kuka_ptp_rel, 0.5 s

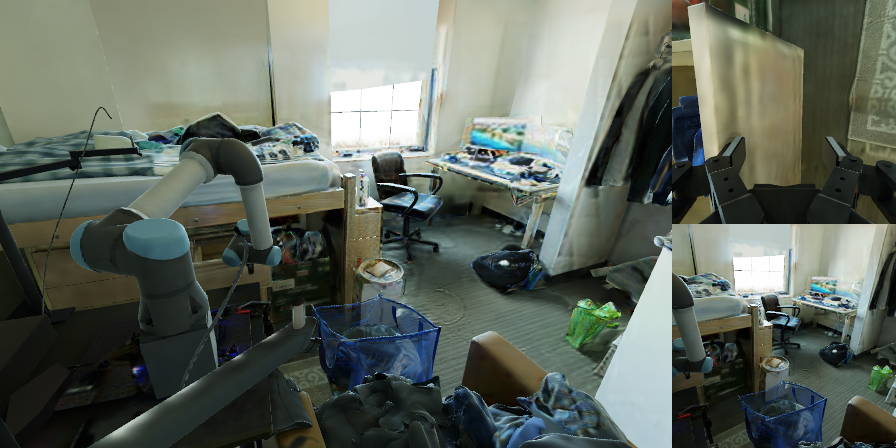R joints -127 -19 100 -194 -75 58, 638 -234 675, 46 -2 -89, -89 3 -46, 68. Camera -711 -129 1434, 85 -35 -39, -38 -93 0

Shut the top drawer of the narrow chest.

PTP_REL {A1 1.14, A2 2.06, A3 -4.55, A4 -0.06, A5 0.89, A6 1.78}
GRIP(67.9)
